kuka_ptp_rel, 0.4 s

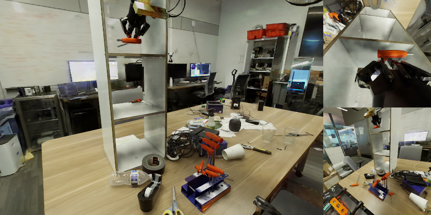R joints 6 21 0 -66 -4 121 7, 789 75 675, 57 0 -82, 0 100 0, 18. Camera 66 412 573, 79 -55 -27, -57 -82 0

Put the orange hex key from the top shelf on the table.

PTP_REL {A1 1.96, A2 -15.75, A3 0.48, A4 -17.56, A5 -0.59, A6 1.73, A7 1.43}
GRIP(0.4)
